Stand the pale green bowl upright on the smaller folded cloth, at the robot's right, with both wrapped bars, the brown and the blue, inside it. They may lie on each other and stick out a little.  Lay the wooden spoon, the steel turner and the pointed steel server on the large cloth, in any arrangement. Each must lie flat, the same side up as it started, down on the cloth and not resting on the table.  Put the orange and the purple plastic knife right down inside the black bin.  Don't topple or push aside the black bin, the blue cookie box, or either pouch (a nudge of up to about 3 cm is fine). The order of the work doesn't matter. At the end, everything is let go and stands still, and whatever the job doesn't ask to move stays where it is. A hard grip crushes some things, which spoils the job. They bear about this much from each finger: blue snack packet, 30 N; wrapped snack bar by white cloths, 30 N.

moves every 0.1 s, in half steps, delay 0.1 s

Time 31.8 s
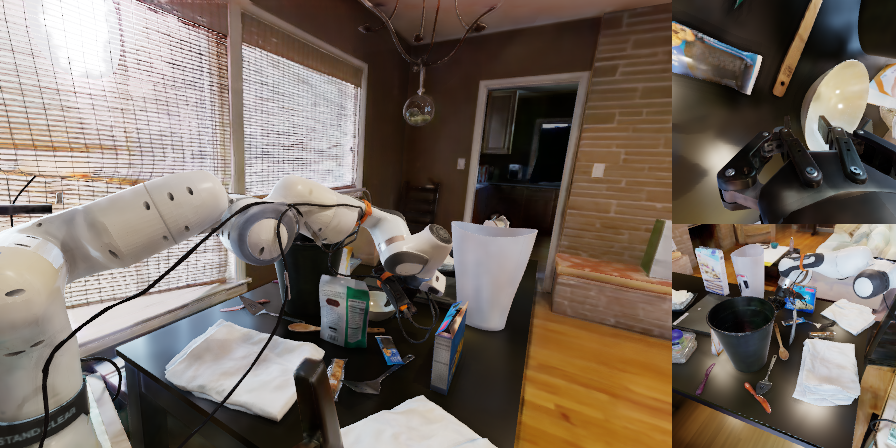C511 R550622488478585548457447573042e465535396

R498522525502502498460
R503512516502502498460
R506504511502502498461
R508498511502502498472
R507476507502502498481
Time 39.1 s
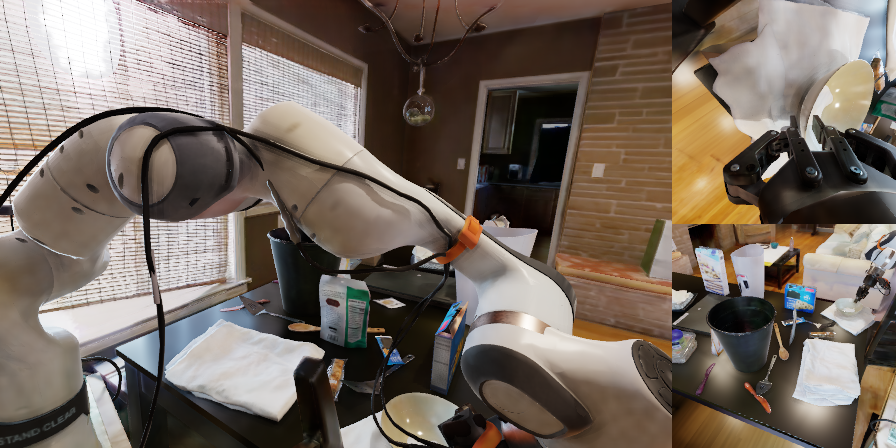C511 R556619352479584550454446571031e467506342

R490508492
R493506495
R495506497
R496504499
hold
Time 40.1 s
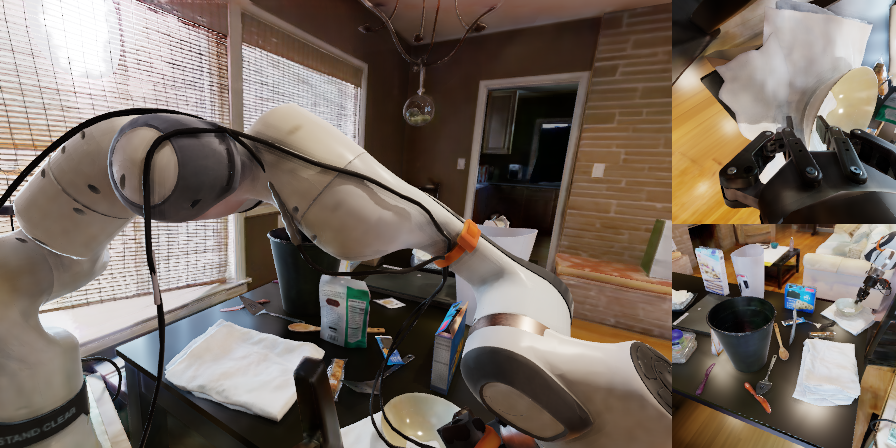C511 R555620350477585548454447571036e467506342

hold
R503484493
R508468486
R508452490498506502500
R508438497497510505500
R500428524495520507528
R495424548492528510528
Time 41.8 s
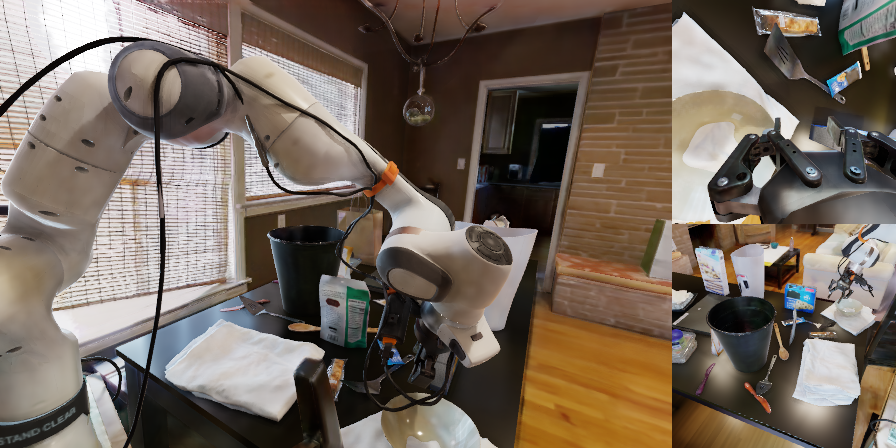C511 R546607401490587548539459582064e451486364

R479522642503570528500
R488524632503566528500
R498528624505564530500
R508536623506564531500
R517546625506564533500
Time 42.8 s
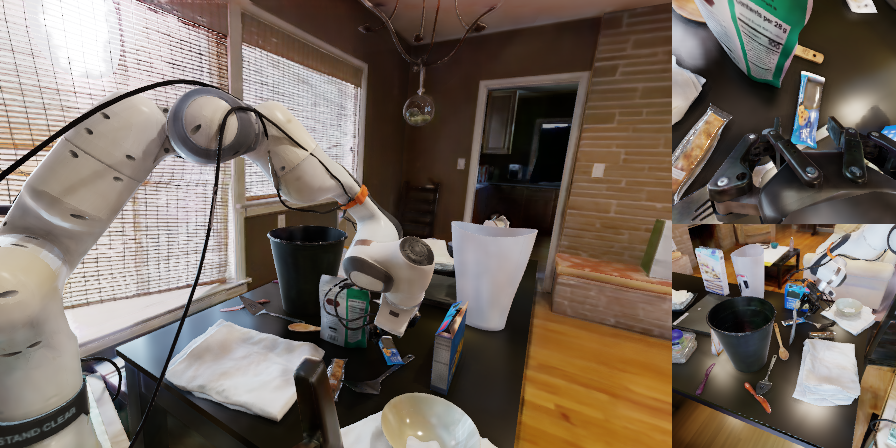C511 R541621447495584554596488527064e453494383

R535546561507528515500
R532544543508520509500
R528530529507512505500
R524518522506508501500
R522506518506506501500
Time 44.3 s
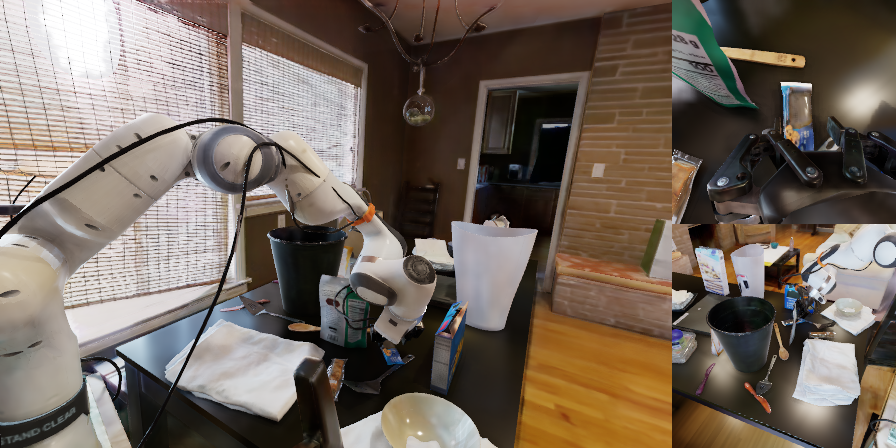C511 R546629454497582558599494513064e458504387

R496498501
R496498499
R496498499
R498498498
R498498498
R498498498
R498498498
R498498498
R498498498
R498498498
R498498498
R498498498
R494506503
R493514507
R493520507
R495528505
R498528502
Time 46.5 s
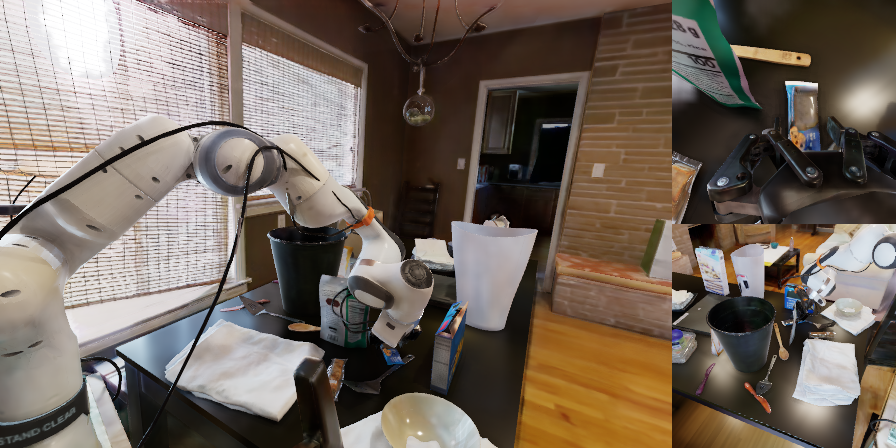C511 R544631455496582558599495514064e458505387

R505512503
R505514503
R505512503
R505508503
R507504503500500500478
R507500503500500500478
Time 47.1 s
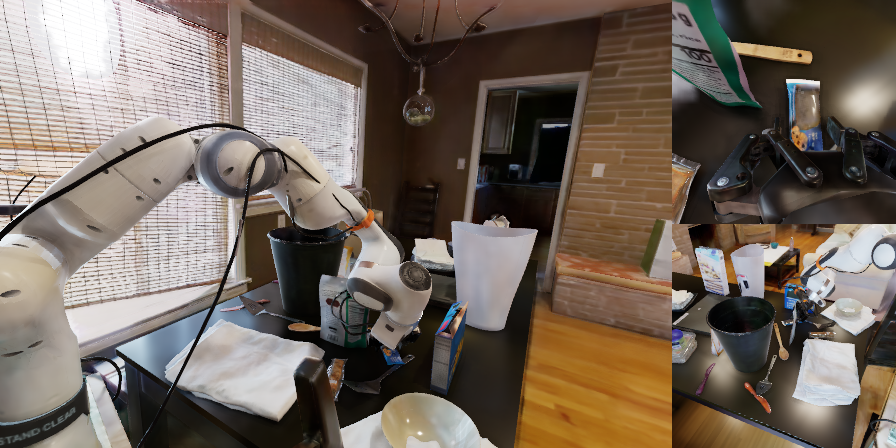C511 R544633455497582557599494514063e459506388

R507498503500500500481
R502498502500500500491
hold
R500500498
R500480498
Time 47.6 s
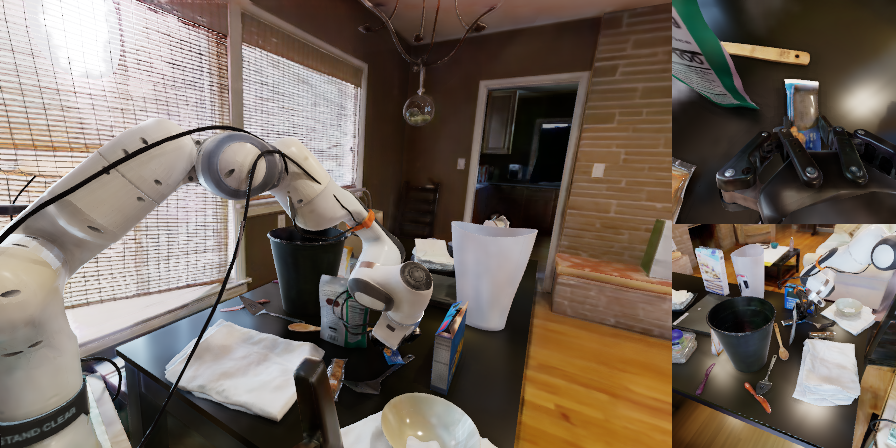C511 R545633456497582557599494514043e459506388

R502462498498500498500
R506432491495494493500
R509404482489490486500
R507400474485488484500
R501406471483488485500
R488430470484490489500
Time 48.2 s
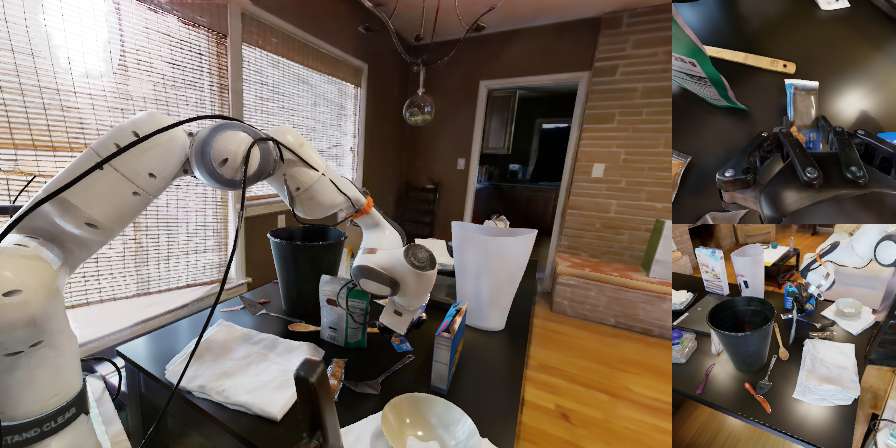C511 R550622456501583556597486519043e457502387

R480450469484490493500
R477472472487494496500
R477484474490498500500
R478490478492500501500
R478492480492500501500
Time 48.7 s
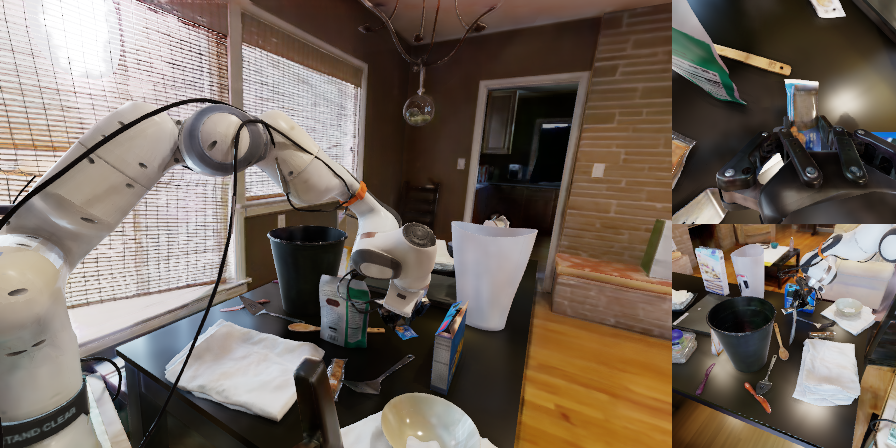C511 R551615454503585552595482524043e453497387

R478492482494500501500
R478490482494500501500
R481490485
R486490490
R493492495
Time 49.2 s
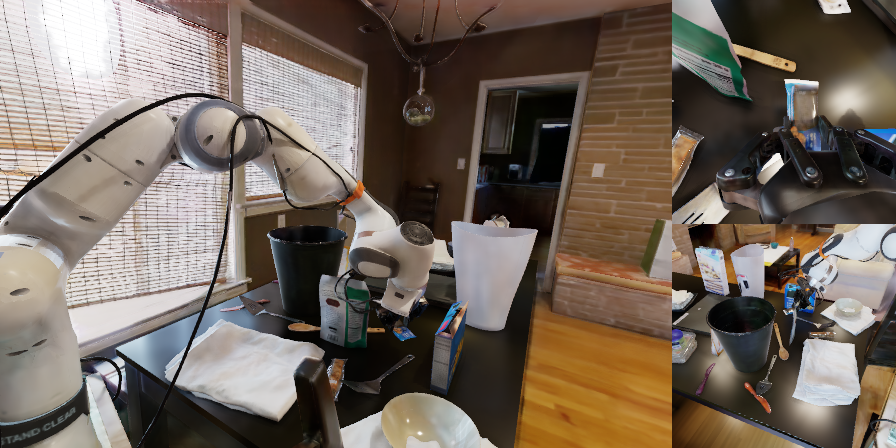C511 R549614452503587550595483525043e452496387

R498498498
hold
R504506499
R504506501
R505504503
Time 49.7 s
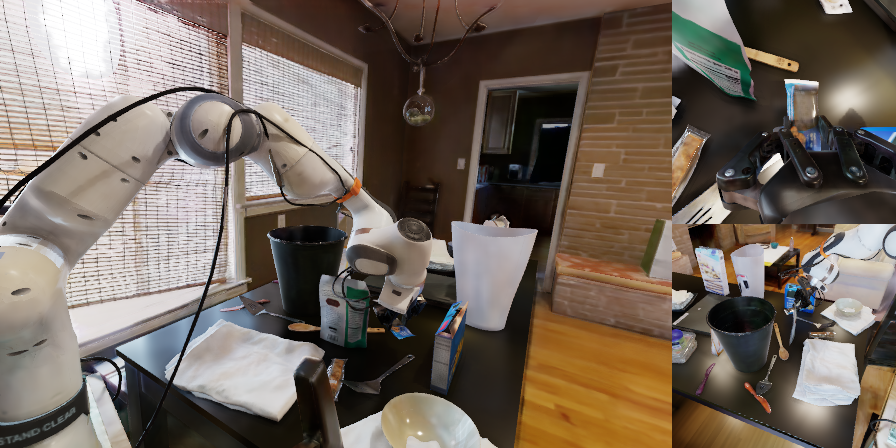C511 R548613451503587549595483525043e451494386

R507504503
R505504503
R507502503
R505504503
R505502503
R505502503
R505502503
R505502503
R505502503
R505500503
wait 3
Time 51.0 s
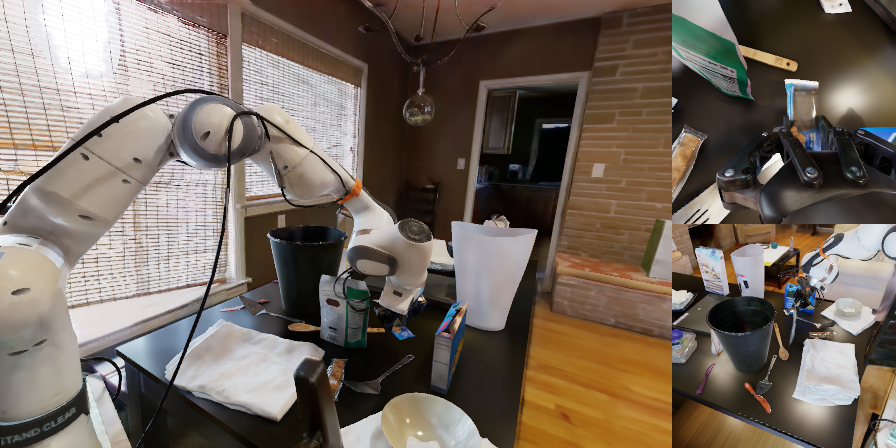C511 R549614452503587549595483525043e451495387

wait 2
R499490492497496496500
R499478486493492493500
R501458471485482484500
R500438457480474477500
R492420443475464472500
R481412428472456471500
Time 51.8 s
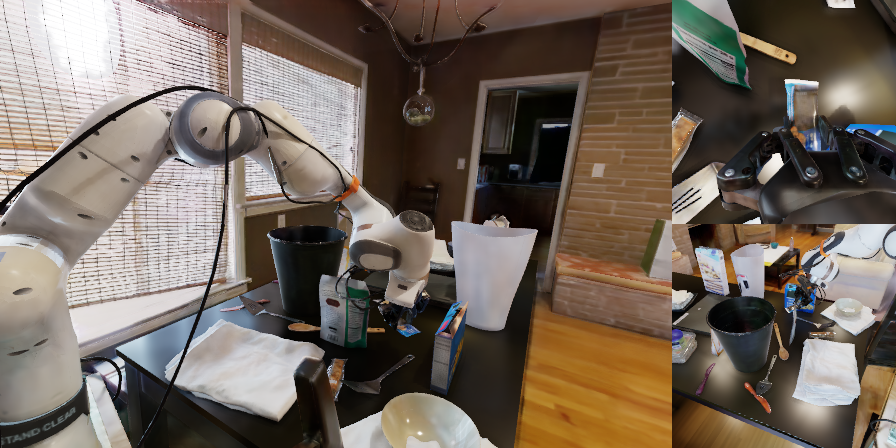C511 R551610448506590543592478534043e450493386

R464420413471446475500
R453430401470440479500
R447446386471434487500
R443458376472430493500
R450472371473428499500
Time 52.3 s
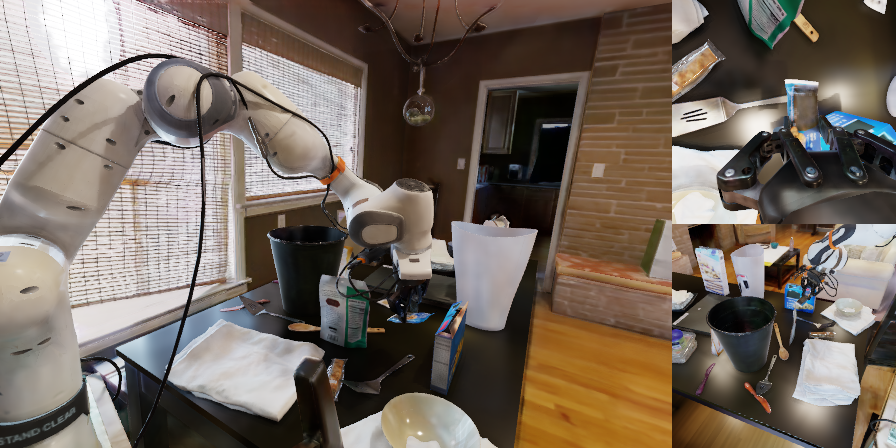C511 R551597431508596527568475569043e443484381

R458482369476426502500
R469492365481424506500
R477500362483424509500
R489510354484418511500
R501518349484414515500
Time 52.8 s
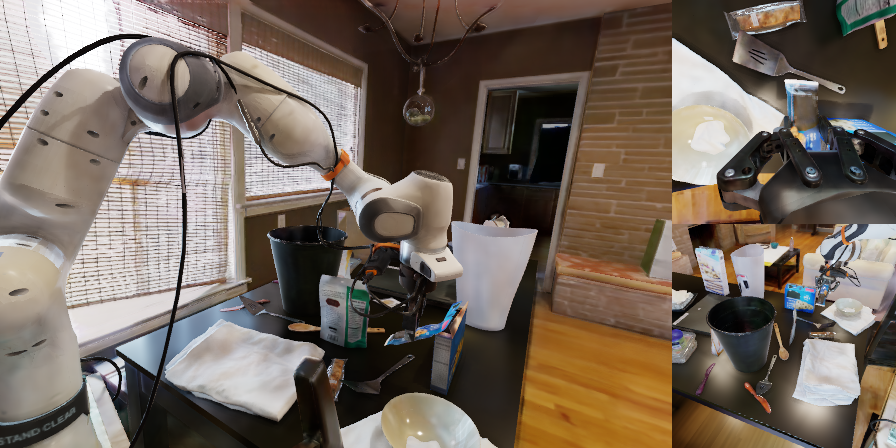C511 R548597406497599514530488595043e444482375

R511536350488412514500
R520556352489410516500
R523572370493420516500
R523580390495428515500
R519574423498444513500
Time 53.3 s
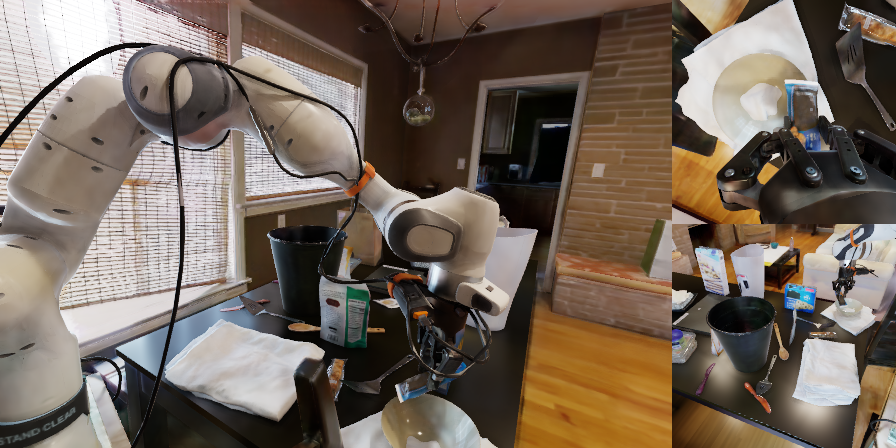C511 R550604380486599503486495599043e451486370

R513566449498454511500
R507552472499468508500
R504540487501478506500
R502528498501486504500
R502520500502490502500
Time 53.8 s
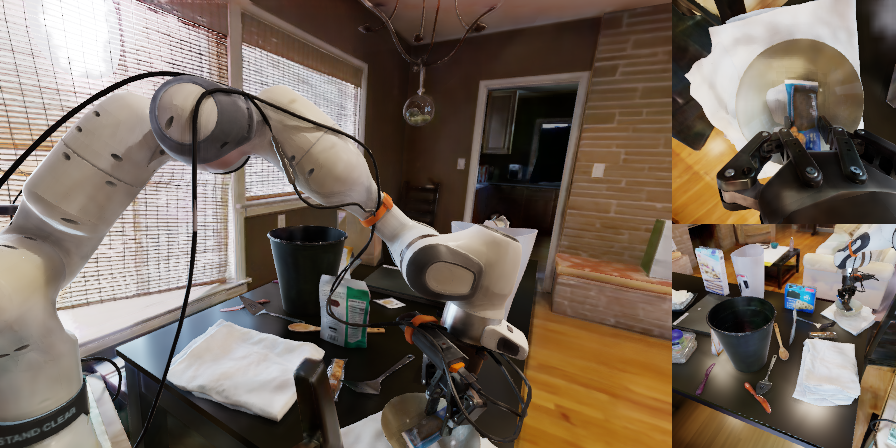C511 R552617370481598498466496594043e459494369

R502510500502492502500
R502504500502492502500
R502500500502494500516
R502498500502494500516
R500498500502494500514
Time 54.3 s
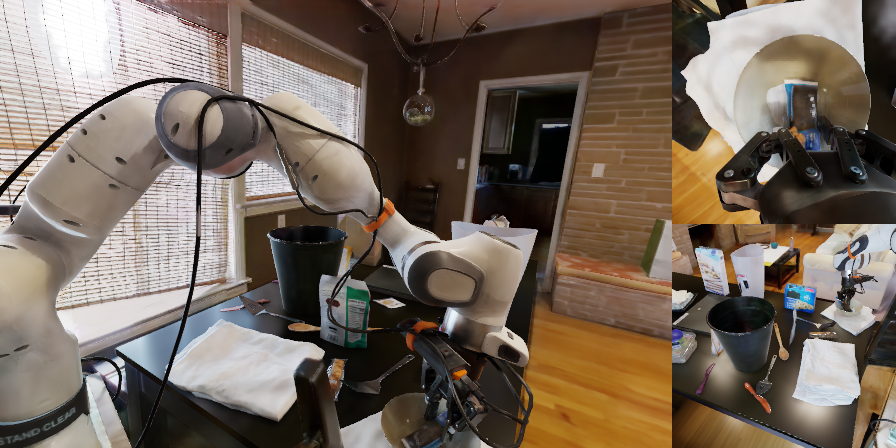C511 R552619370480598497464495593055e460496369

R500498500502494500500
hold
hold
hold
hold
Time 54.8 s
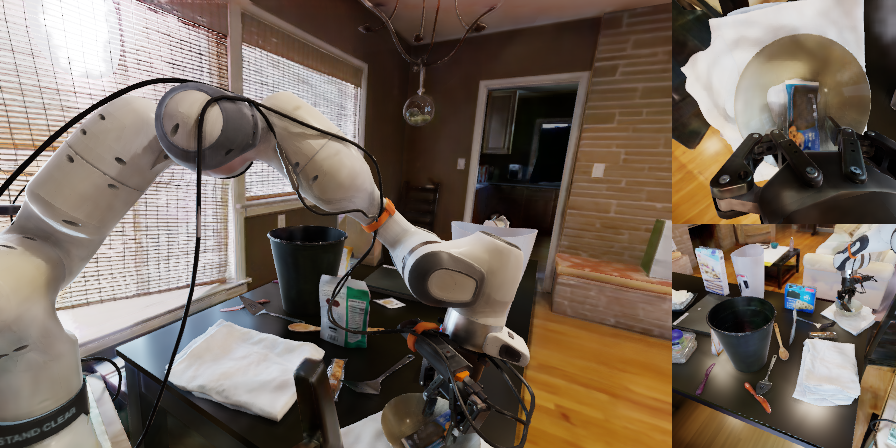C511 R552619370480598498462495592059e460496368

hold
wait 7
R498480502
R496464503
R486452515502494500495
R474448527502488500495
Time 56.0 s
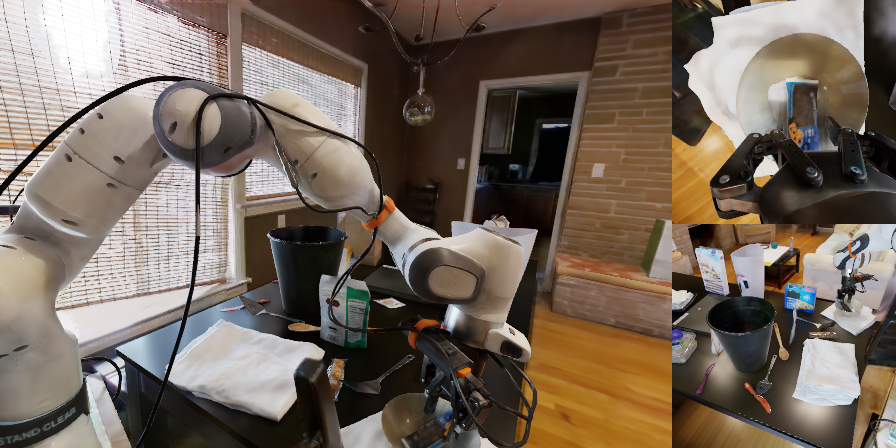C511 R553617370482598498461495592059e459495368

R447454556504474499500
R423464581504464497500
R399476614505448493500
R382488635506438489500
R370504644508430488500
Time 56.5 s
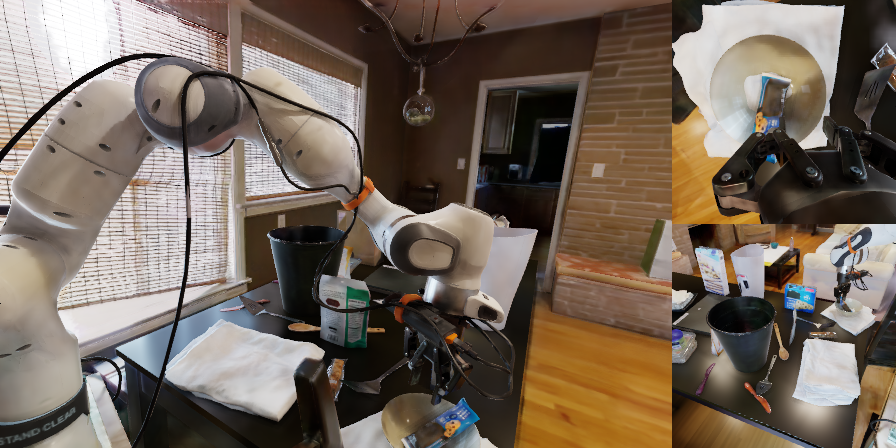C511 R547609384486599497443494582054e452487370

R364516643508426488500
R363534631508426488500
R367546620508426488500
R375558592506432489500
R382564568504436491500
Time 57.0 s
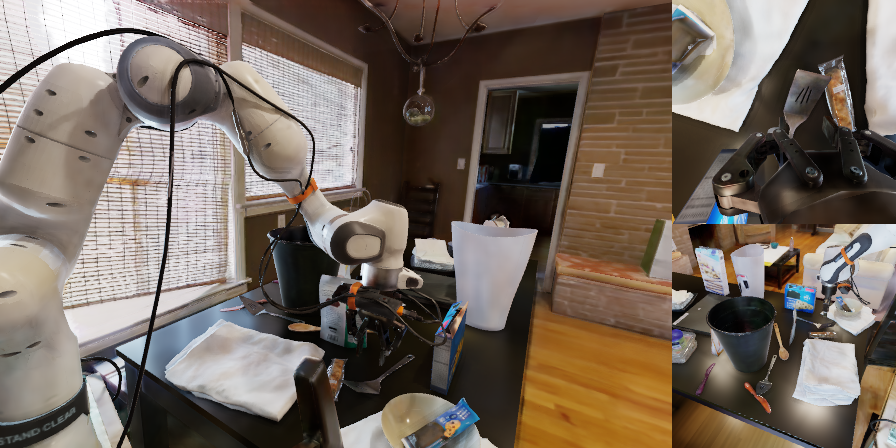C511 R524614414495600498411496546054e440479375

R403564536503448493500
R421562514503460493500
R451554497501476496500
R474548491500486498500
R490534490500494498500
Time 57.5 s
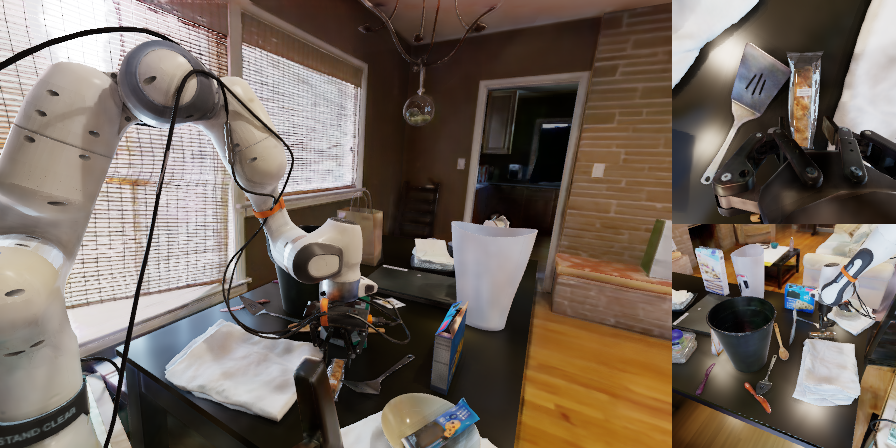C511 R507626423499600500402499518054e437479378

R501524492
R505516495
R505512495
R505510495
R505510495
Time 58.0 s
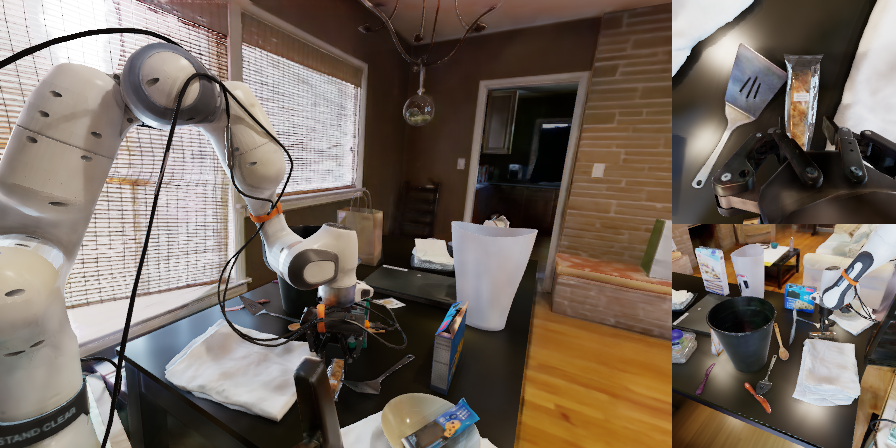C511 R506628422500600500401500516054e438479379

R505510495
R506506497
R504502499
hold
R503498504
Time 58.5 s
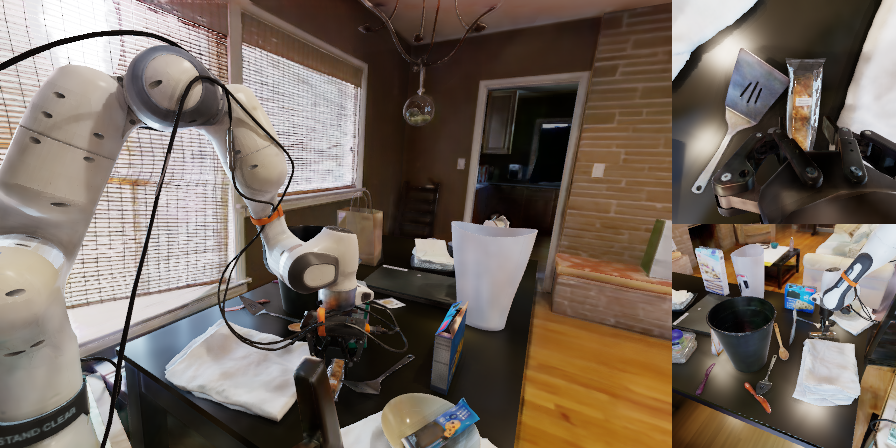C511 R507630421500600499401500516054e439480379

R503498504
hold
hold
hold
hold
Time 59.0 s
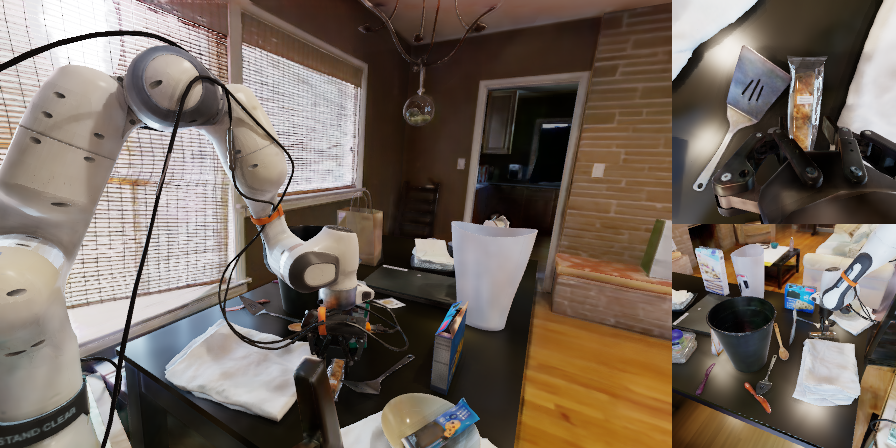C511 R507629422501600500401501516054e439480379

hold
R497506496
R497512492500498502500
R497516492
R497518494
R500512498
R502506500
hold
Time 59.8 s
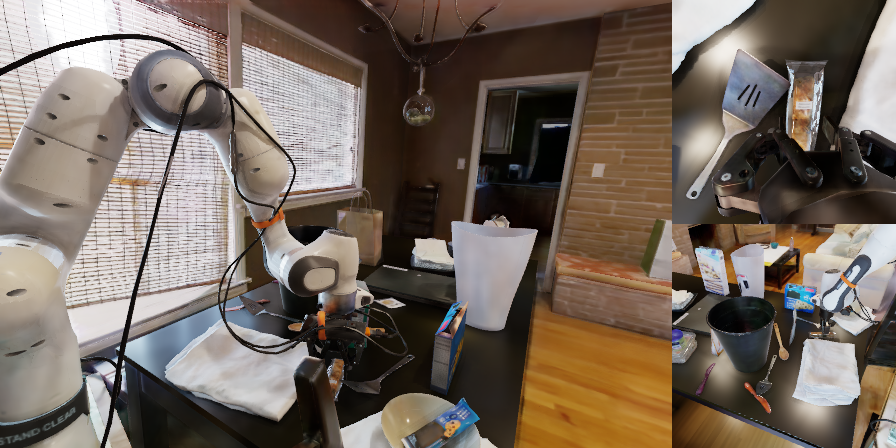C511 R506632420499600499401500515054e440481380

hold
hold
hold
hold
hold
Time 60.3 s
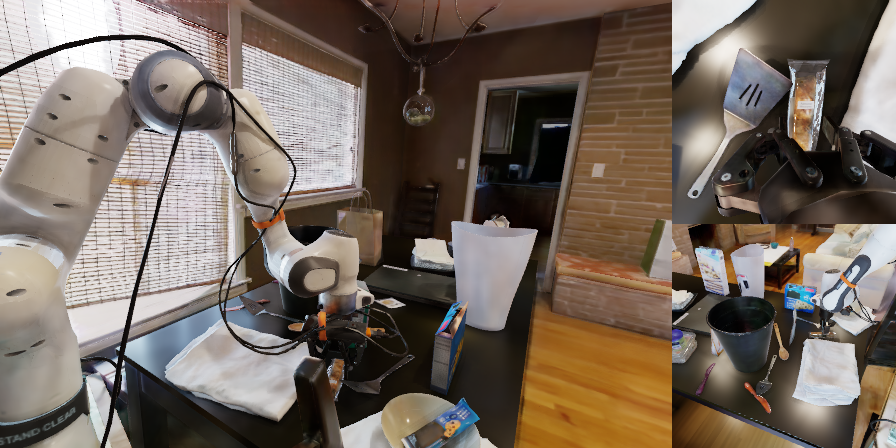C511 R507632421500600499401500515054e440481380

R498500500500500500468
R496500503500500500468
R496500503500500500470
R496502503500500500481
R496500501500500500491
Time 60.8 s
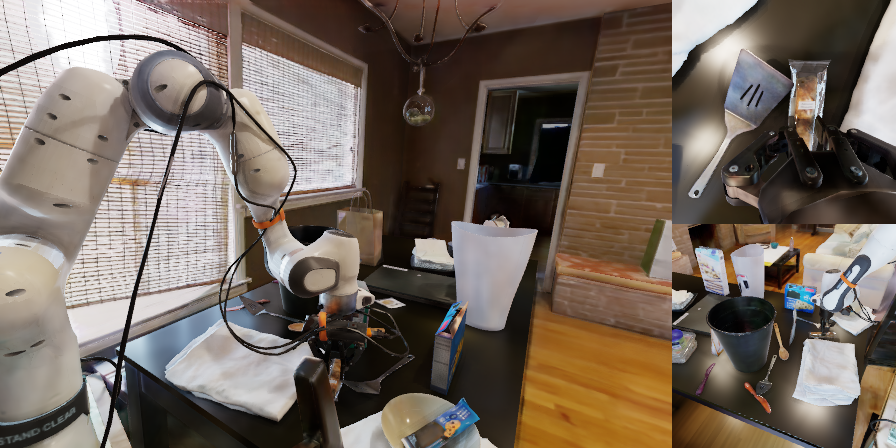C511 R507632421500600500401500515026e440481380

hold
R496482499
R496464499
R487434496500498502500
R477404494501496504500
R470396483499492504500
R469396473499490504500
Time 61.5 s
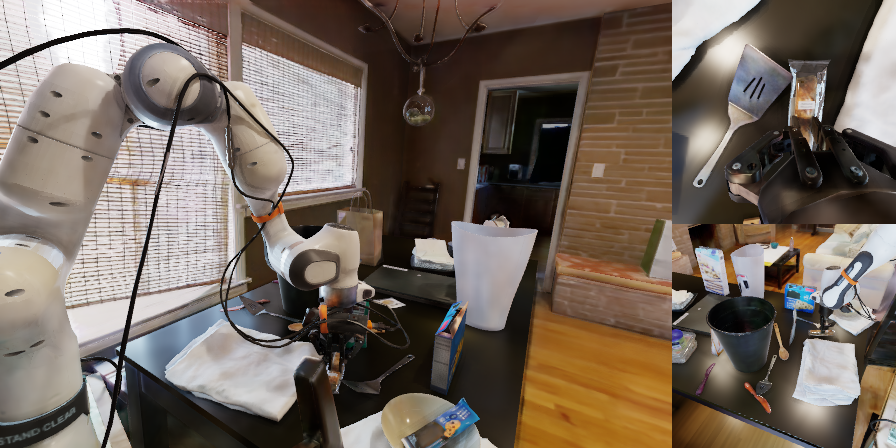C511 R507626422500600500401500514022e437479378

R475416464499488504500
R483438460499490504500
R484460468499492504500
R486476478499496504500
R483484487
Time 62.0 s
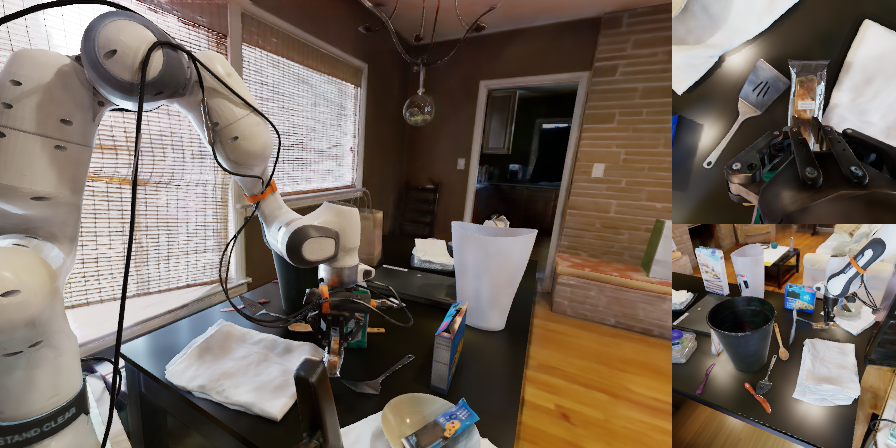C511 R506615418500600500400500508022e430473372

R484488491
R484486493
R486486492
R489486494
R491488496
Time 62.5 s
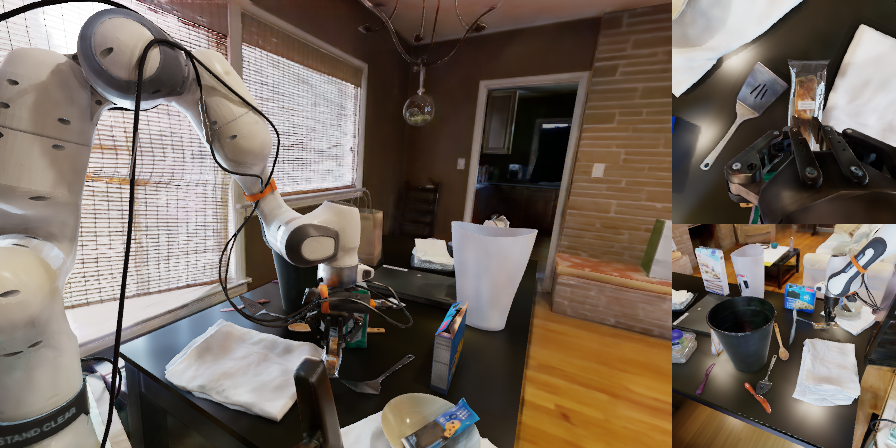C511 R505614417498600500400498508022e430472372

R495492497
R498496498
hold
hold
R502504500
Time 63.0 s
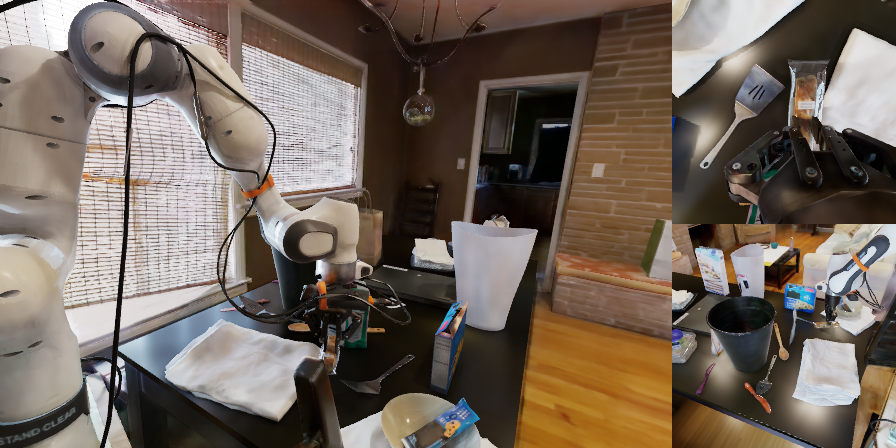C511 R504613417498600500400498508022e428471371

R502504500
R502504502
R502502502
R502502502
R502502502
R502502502
R502502502
R502502502
R502502502
R502502502
R502502502
R502502502
R514498487500496500500
R526492473500492500500
R550482442500486500500
R570472418498480498500
R593464387498474500500
R608460366498468500500
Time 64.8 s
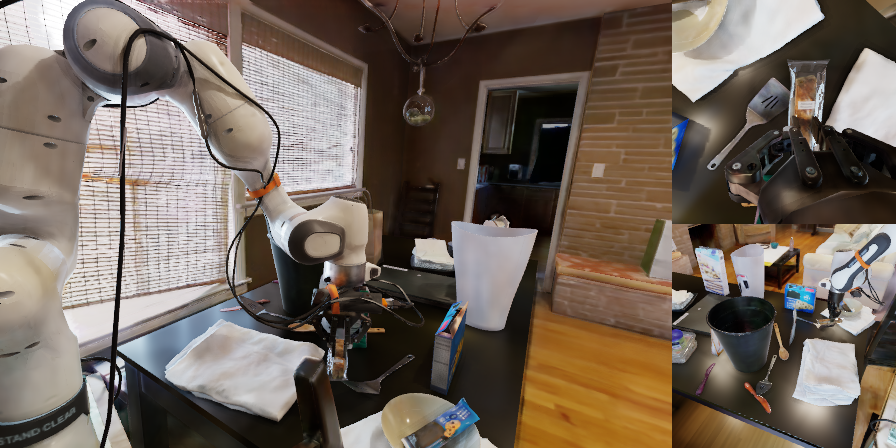C511 R510611409499600500400499500022e429471369

R618464354498462500500
R623472351498460500500
R620492358498460500500
R616508367500462500500
R595528397500468502500
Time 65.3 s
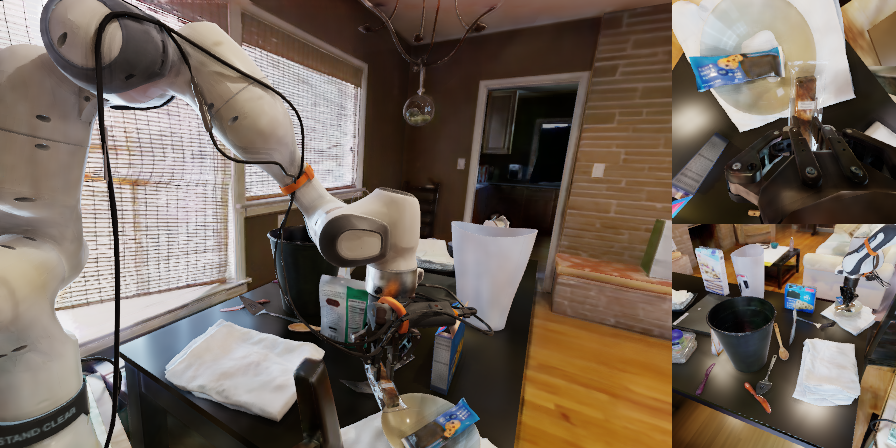C511 R531604381501600500403500478022e435473362

R577540423500474502500
R551548456500482502500
R533548482500488502500
R522540496500492502500
R517532503
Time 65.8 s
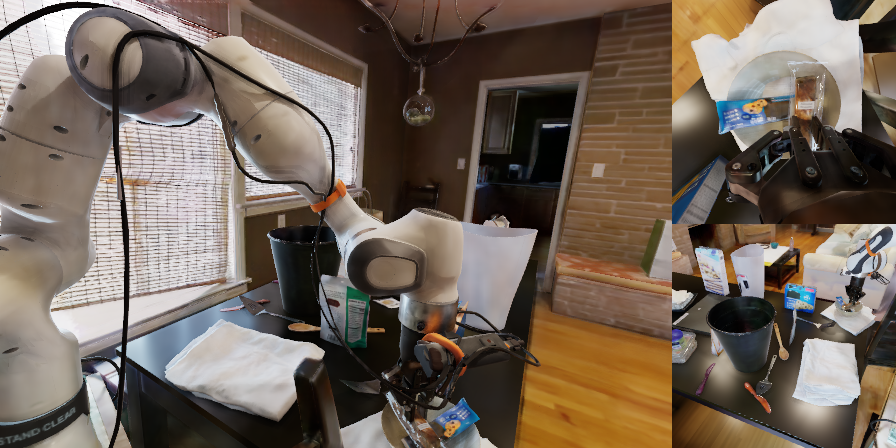C511 R542611367499600500406499465022e444479360

R515520503
R515510503
R513506504500500498516
R511504502500500498516
R511504502500500498514
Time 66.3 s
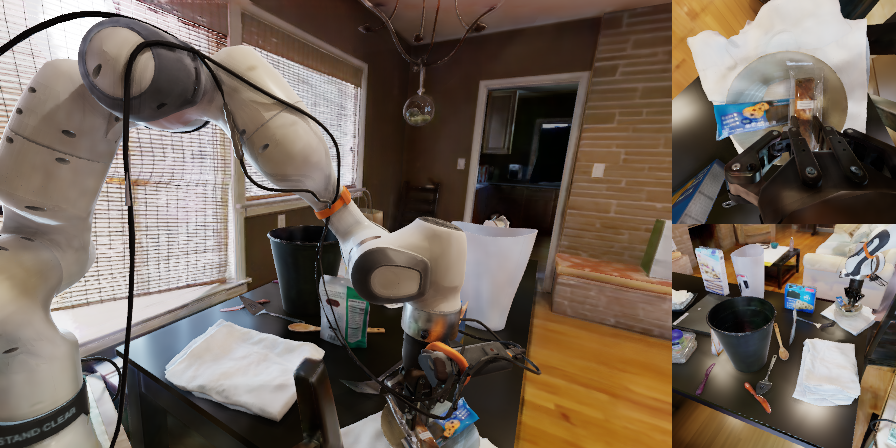C511 R542614367499600500407499464028e447480360

R509504502
R509504502
R507504503
R504502501
hold
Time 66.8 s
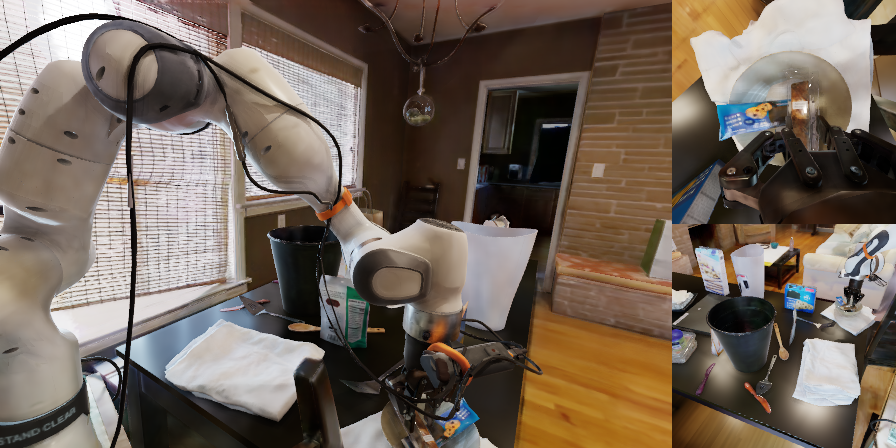C511 R544614367499600500407499463038e447481360

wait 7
R498482500
R498466500
R494454513500508500500
R490448522500514500500
R479456551500528502500
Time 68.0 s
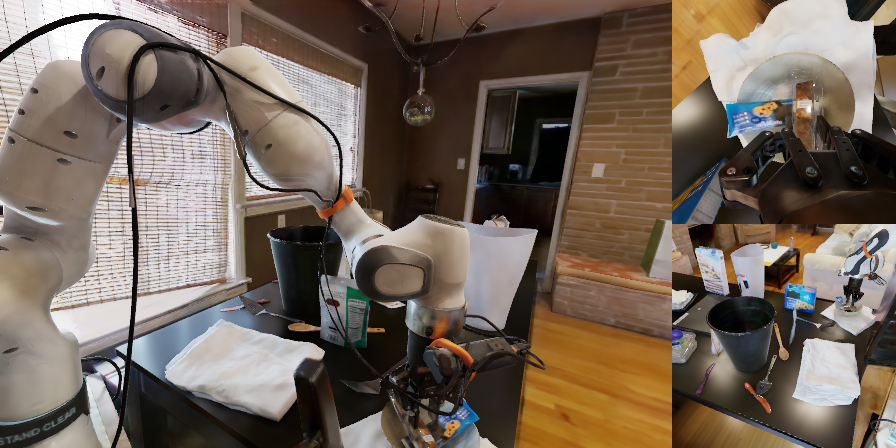C511 R545612368501600500406501465038e447481361

R473466572498540502500
R467484606499556504500
R462498627499568504500
R462514639499578504500
R465526643499584504500
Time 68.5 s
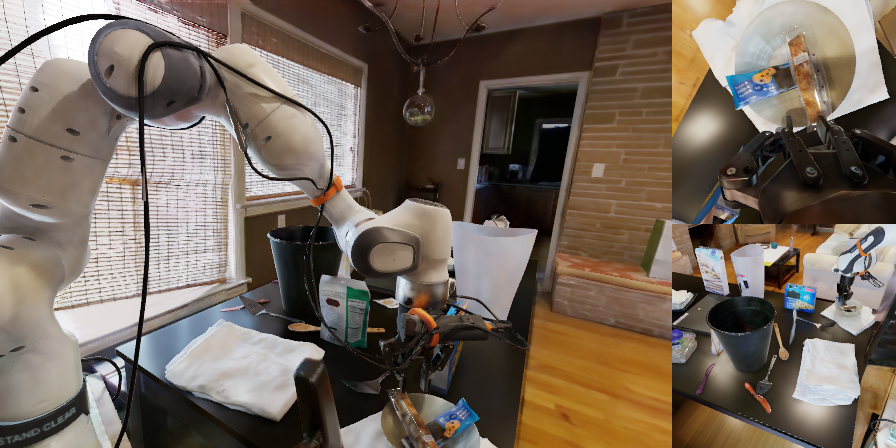C511 R543608385502600500400502494038e444480366

R471544644499588504500
R480558644498590502500
R490570632498584500500
R498576622498578500500
R505572593500564500500
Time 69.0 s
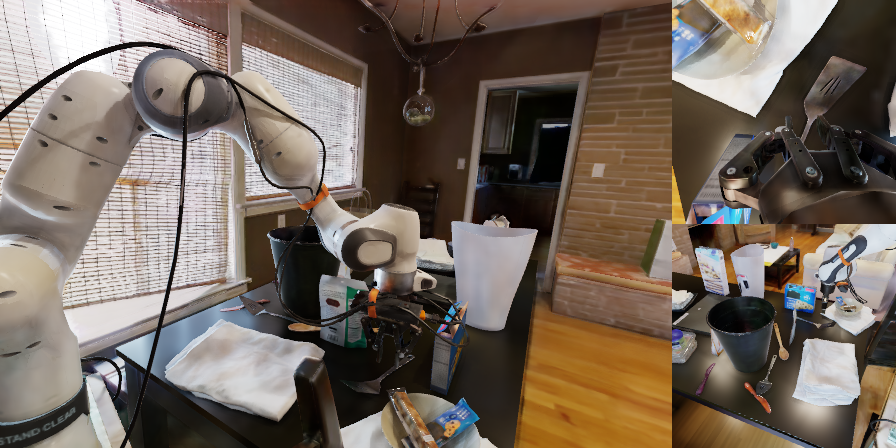C511 R536616414500600500411500546038e445484377

R509566570500552500500
R513558538500534500500
R513550518498522500500
R513532506498512498500
R510518500498508498500
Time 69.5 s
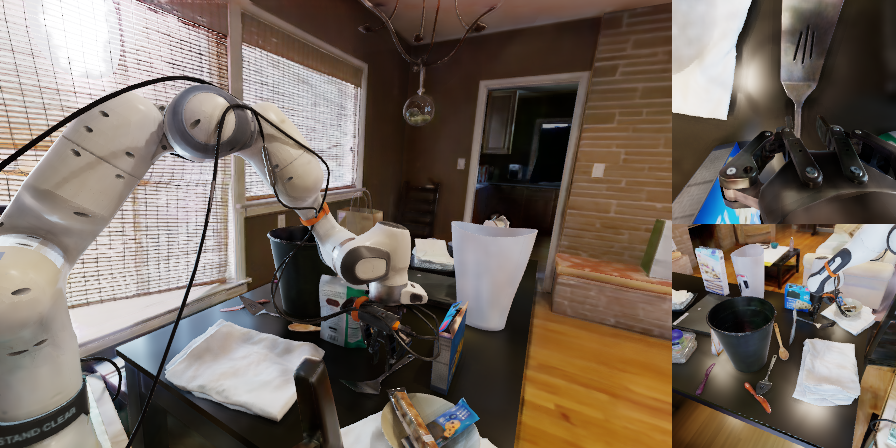C511 R536628426499600501426499567038e449492385

R506506501
hold
hold
hold
hold
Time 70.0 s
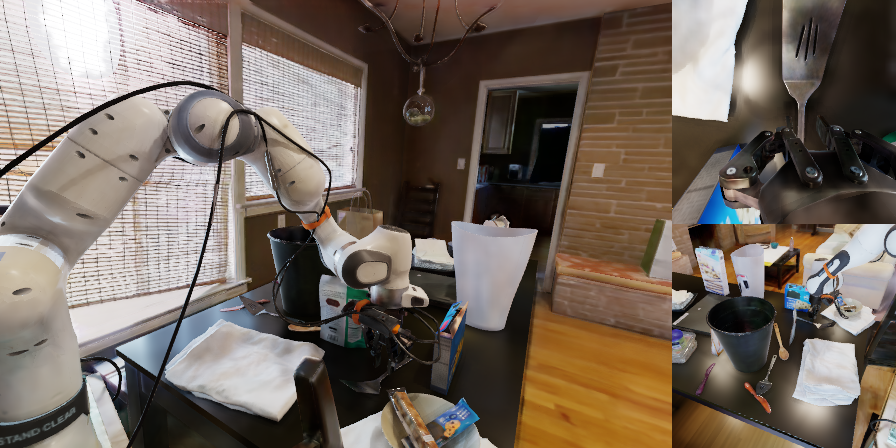C511 R537629426500600500427500569038e450493386

hold
hold
hold
hold
hold
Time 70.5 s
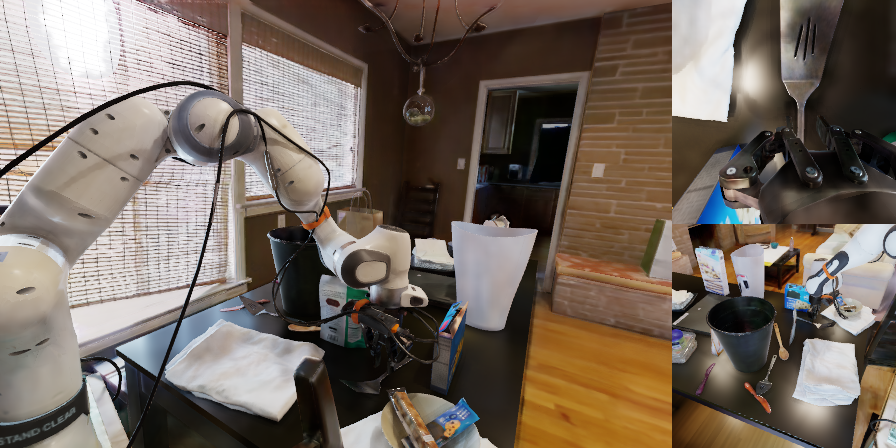C511 R537629426500600500428501569038e450494388

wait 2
R500510500
R502520498
R502526498
R504528499
R504526499
R506524501
R506520501
